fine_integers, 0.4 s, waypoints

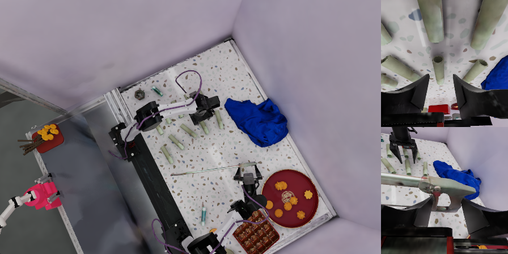R 460 -146 174, 48 87 -14, 86 -42 30, 70. L 415 171 41, 2 0 -100, 100 -8 2, 58. Camera 219 -13 1434, 9 13 -99, 84 -54 0
45956,-14568,17425,-15990,-13090,-16601,6967,41483,17144,4143,23027,21177,144,5779

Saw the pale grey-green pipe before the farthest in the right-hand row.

45983,-14620,17479,-16071,-13040,-16462,3012,40936,17285,2115,23122,21474,-142,5806
